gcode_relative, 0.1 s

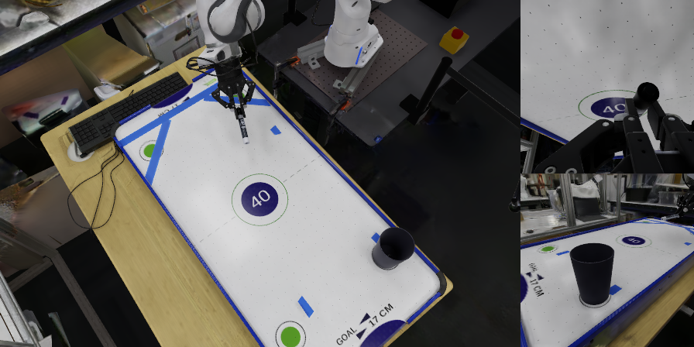R 497 21 205, 23 56 -79, -92 40 2, 17. Camera 898 602 1188, -28 -35 -89, -75 66 -2

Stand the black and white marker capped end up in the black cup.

G91 G1 X-1.0 Y25.0 Z10.0 A-3.5 B0.9 C5.4 S0.0
